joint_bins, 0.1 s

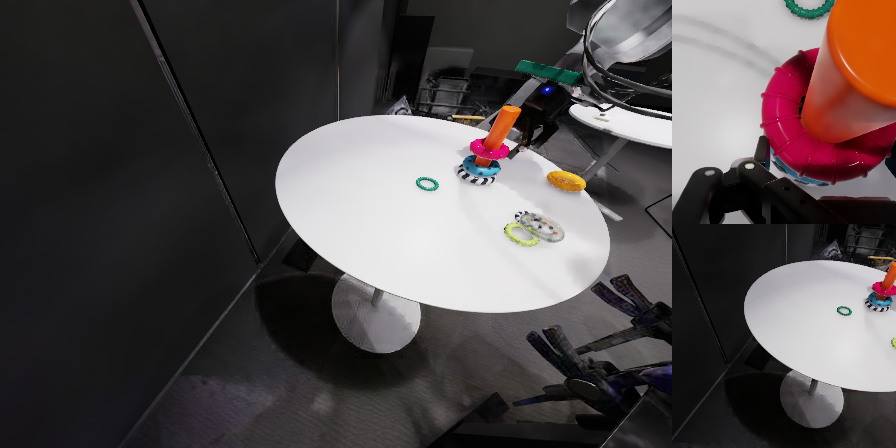R joints -11 46 -12 -89 45 119 53, 659 -140 84, 8 50 -86, 98 -18 -1, 84. Camera 348 501 364, 62 -30 -73, -43 -90 1

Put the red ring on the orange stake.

128 129 128 128 128 129 127 168
